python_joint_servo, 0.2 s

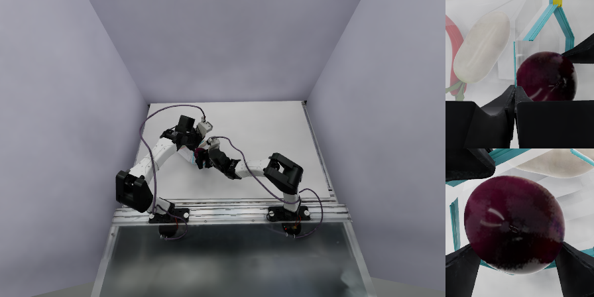R joints 60 109 60 25 15 32, 282 137 96, 65 64 -41, 50 -77 -40, 75. L joints -23 84 71 -42 7 22, 326 159 162, 46 -33 -82, -71 -70 -11, 1. Camera -152 13 951, 50 1 -87, -1 -100 -2
right.servo_j([1.045, 1.907, 1.053, 0.429, 0.255, 0.564])
right.gripper.move(0.075)
left.servo_j([-0.406, 1.472, 1.232, -0.739, 0.122, 0.390])
left.gripper.move(0.001)

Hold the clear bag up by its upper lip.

right.servo_j([1.048, 1.900, 1.050, 0.447, 0.265, 0.563])
right.gripper.move(0.055)
left.servo_j([-0.400, 1.477, 1.235, -0.743, 0.104, 0.399])
left.gripper.move(0.000)
